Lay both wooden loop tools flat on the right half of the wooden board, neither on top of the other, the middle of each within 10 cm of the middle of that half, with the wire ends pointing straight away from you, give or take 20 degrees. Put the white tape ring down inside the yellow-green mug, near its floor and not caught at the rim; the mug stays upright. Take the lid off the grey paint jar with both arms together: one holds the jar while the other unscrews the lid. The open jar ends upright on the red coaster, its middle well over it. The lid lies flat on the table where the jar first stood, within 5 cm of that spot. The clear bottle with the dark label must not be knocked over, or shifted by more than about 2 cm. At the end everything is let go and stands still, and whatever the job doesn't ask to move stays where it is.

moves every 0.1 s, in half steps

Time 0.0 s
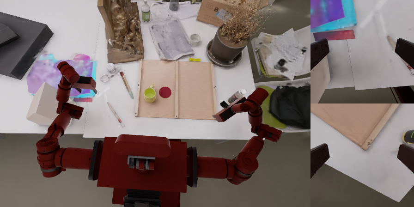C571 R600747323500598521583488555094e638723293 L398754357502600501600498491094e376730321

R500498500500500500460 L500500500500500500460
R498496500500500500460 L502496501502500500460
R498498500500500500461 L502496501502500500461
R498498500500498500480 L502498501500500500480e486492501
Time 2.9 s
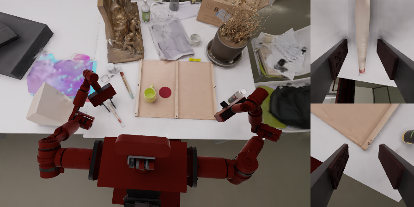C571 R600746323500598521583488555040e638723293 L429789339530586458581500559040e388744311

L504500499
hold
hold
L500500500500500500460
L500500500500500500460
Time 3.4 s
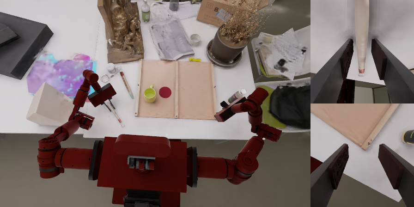C571 R600746323500598521583488555040e638723293 L429789339530586458581500559018e388744311

L500500500500500500475
L500500500500500500489
L500500500500500500489
L500500500500500500489
L500488500
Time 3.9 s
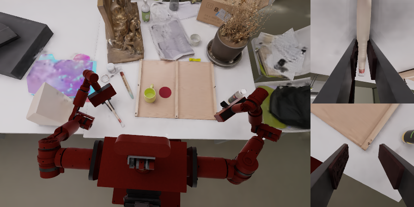C571 R600746323500598521583488555040e638723293 L429788339530586458581500559011e388744311

L500476500
L500472500
L500472502
L500470500
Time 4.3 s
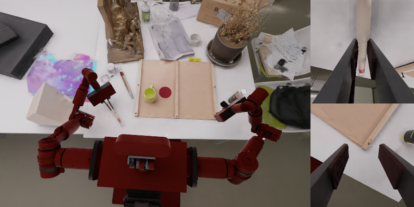C571 R600746323500598521583488555040e638723293 L429783339530586458581501559011e389743312

L500470500
L500472500
L500472500
L500482500
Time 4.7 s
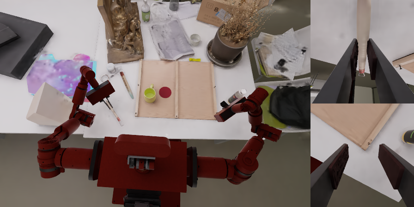C571 R600746323500598521583488555040e638723293 L429778339530586458581501559011e389741314

L500494502e489494505
Le488496503
hold
L509496502e503498503
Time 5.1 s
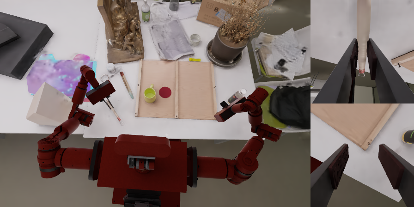C571 R600746323500598521583488555040e638723293 L430777339530586458581500559011e389740315

L529490511500496500490e511490512
L559480523500492502490e523478525
L586470533503488505490e534464537
L605460536504484507490e543452543
